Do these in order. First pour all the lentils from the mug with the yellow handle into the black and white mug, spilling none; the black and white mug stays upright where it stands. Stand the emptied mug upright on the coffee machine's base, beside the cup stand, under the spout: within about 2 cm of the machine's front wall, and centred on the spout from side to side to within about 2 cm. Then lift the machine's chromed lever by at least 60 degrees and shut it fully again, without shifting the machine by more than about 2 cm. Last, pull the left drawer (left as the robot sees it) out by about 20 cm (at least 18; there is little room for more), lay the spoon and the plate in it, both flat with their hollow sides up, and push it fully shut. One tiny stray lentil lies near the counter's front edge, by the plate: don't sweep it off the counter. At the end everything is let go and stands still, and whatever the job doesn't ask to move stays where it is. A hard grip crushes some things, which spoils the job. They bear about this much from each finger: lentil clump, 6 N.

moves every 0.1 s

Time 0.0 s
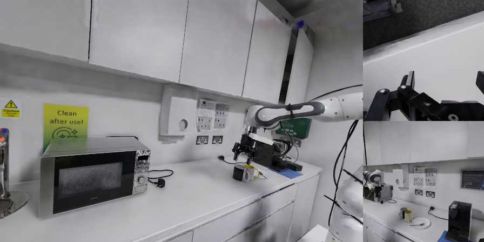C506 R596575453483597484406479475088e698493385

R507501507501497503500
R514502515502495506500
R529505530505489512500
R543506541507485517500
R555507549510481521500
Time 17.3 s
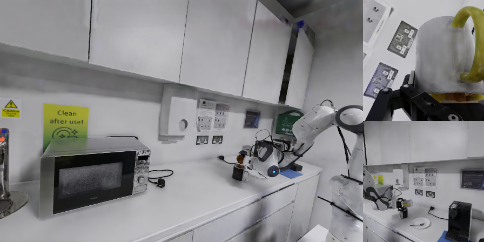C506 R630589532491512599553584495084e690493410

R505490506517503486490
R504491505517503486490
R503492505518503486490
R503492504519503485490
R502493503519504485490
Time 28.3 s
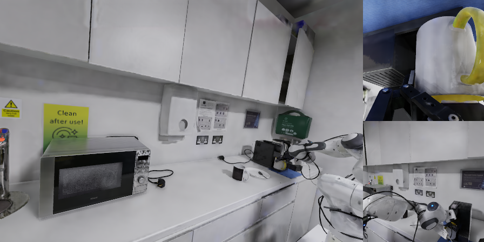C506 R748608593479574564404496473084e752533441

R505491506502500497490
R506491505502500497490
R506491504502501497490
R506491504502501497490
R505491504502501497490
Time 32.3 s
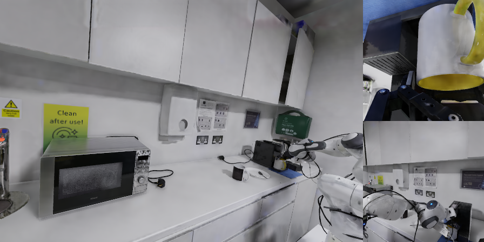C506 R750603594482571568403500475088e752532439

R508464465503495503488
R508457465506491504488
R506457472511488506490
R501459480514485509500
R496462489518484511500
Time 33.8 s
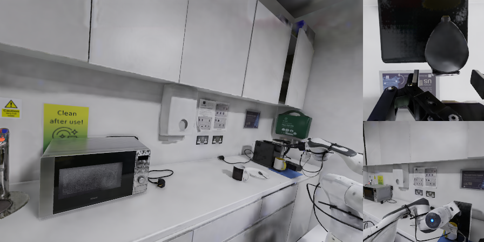C506 R751566592449523583415498448076e772561424

R489492512505496501500e495501513
R492492509504497500500e496497510
R493493508504497499500
R496494505503498499500
R495496505502498499500
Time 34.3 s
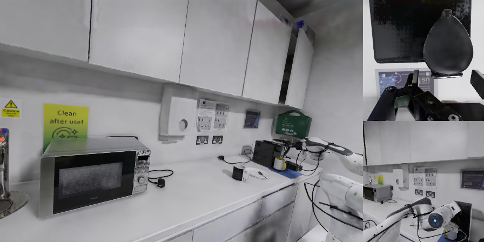C506 R748565595447520582416498446076e771562428

R495497506
R495498506502498498500
R496497505502498498500
R497497503502499498500e498492503
R498496501e498492501
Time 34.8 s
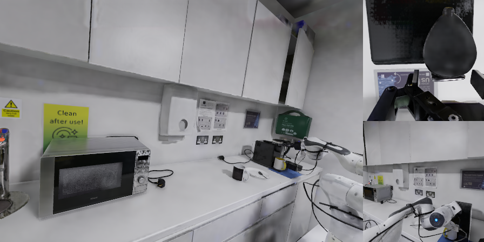C506 R747565598446520582416498446076e770562430

R500497499
R500497499
R500496498501499498500
R500496498
R500497499
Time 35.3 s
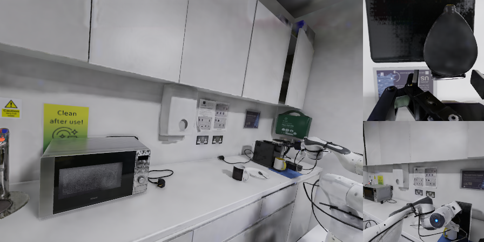C506 R747564598446519582416499445076e770562430

R500499499
hold
R500502499
R500502499
hold
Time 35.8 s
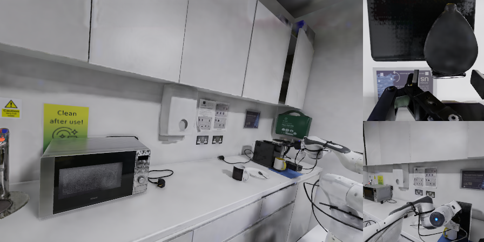C506 R747564598446520582416500445076e770560430

hold
hold
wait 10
R499499499501499500460
R500499500501500500460
R500499500501500500460
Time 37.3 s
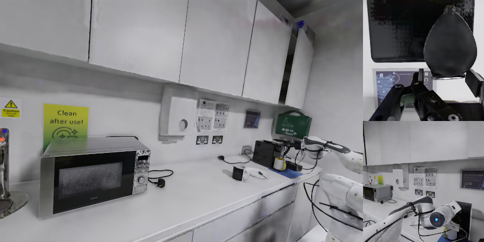C506 R747565597446520582416500445063e770560430

R500499501501500500460
R500499501501500500460
R502499502501500500460
R502499502501500500460
R502499502501500500460
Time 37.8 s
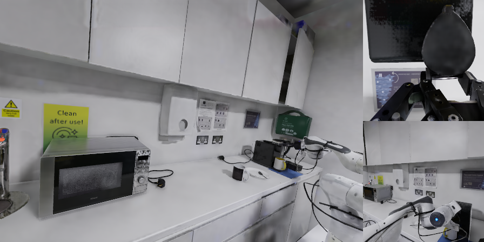C506 R746564597446520581417499444044e770560430

R501491503499500499490e496487502
R501483504497500498490e493478504
R499475507495501496490
R497467510493501495490
R494463515491502494490
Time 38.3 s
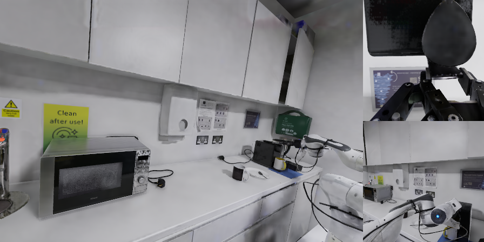C506 R746560598445522580418499443044e768557431

R491462519490502493490
R488465523490502492490
R486468527490503492490
R486474527491503493490
R487480525492503494490
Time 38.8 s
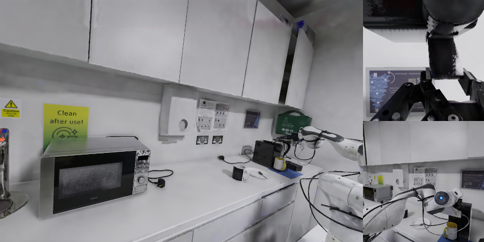C506 R742550603446532578418500443044e761546438

R490486521493503496490
R492491517494503497490
R493493515494503497490
R495495512495503498490
R495496512495503498490
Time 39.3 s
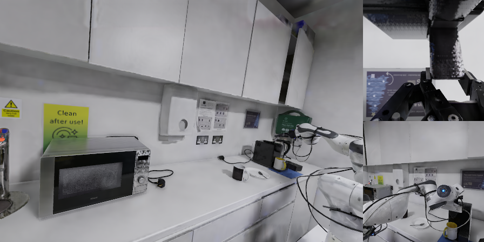C506 R740548608447536577418501443044e756543443

R495496512494503498490
R495496511494503498490
R497497510495503498490
R498498507496503498490
R499498506496503498490
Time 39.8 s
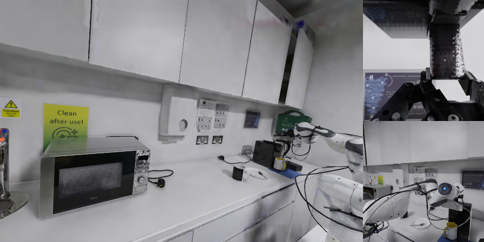C506 R738547610447538576418500442044e754543446

R500499505496504498490
R500499505496504498490
R500499504497503498490
R501499503498503499490
R502499501
